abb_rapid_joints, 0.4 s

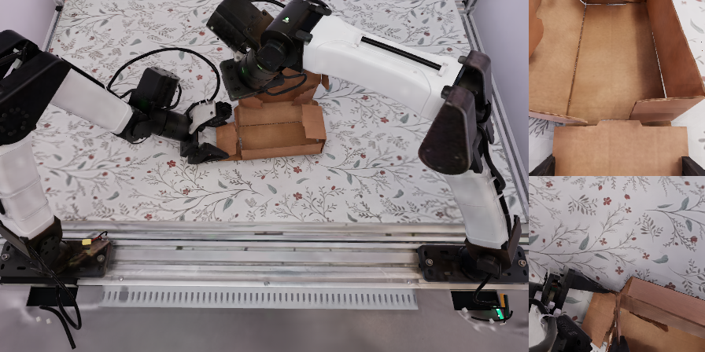R joints 59 130 125 -58 11 32, 308 52 164, 40 29 -87, 43 -90 -10, 0. L joints -32 112 42 21 41 36, 273 96 19, 7 -82 -57, -100 -9 0, 81. Camera -179 13 750, 45 -1 -90, 1 -100 2
T_ROB_R: MoveAbsJ [58.9,129.7,124.6,-57.6,10.5,32.2], vmax, fine, tool0;
T_ROB_R: g_MoveTo 0.3;
T_ROB_L: MoveAbsJ [-32.0,112.2,42.4,20.9,40.7,35.7], vmax, fine, tool0;
T_ROB_L: g_MoveTo 80.6;

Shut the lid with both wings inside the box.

T_ROB_R: MoveAbsJ [58.8,129.1,124.1,-56.4,11.7,32.2], vmax, fine, tool0;
T_ROB_R: g_MoveTo 0.0;
T_ROB_L: g_MoveTo 70.0;
